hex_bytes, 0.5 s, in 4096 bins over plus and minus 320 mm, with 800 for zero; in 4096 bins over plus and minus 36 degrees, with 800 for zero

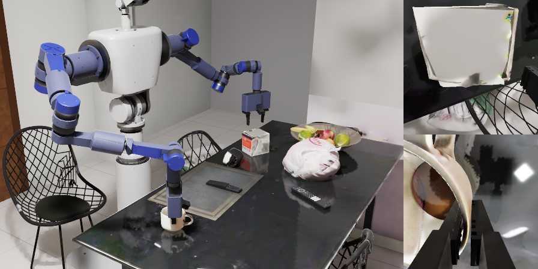R -98 829 1397, -3 99 13, 11 13 -99, 5. L 270 725 2179, 0 100 0, -87 0 -50, 81. Camera 891, 0 34 94, 100 0 0

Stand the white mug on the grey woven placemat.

7FA7EA7888008137FFFFF800800800800800800001
